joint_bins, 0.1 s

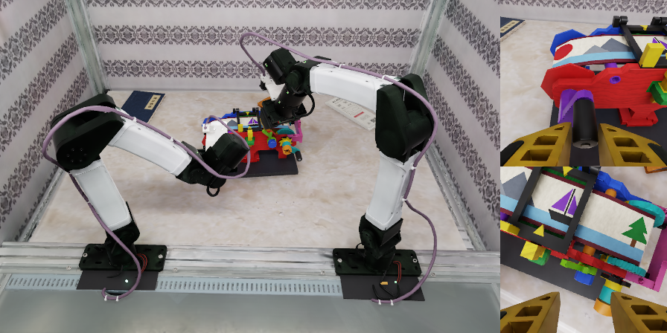R joints 39 93 81 -48 5 9, 326 -63 174, 44 23 -87, 46 -89 0, 35. L joints -63 84 35 5 -56 -40, 271 89 117, 93 4 -37, 5 -100 3, 16. Camera -534 -14 820, 73 2 -69, 2 -100 0

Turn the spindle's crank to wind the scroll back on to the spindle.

128 128 128 128 128 128 94 128 127 128 126 129 127 29
